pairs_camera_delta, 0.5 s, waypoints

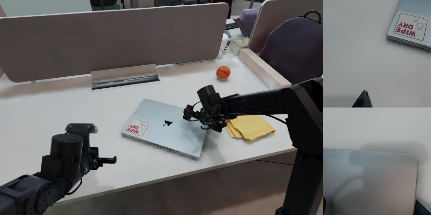R 160 58 785, -9 23 97, 93 36 0, 88. L -204 131 559, 0 -10 99, 100 1 0, 0. Camera 605, 0 -73 -68

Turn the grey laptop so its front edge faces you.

R: position x=-88 y=-22 z=+11 rotation rx=+2.2 ry=-13.4 rz=-2.0 grip=-1 | L: position x=+0 y=+1 z=+0 rotation rx=-0.1 ry=+0.0 rz=+0.0
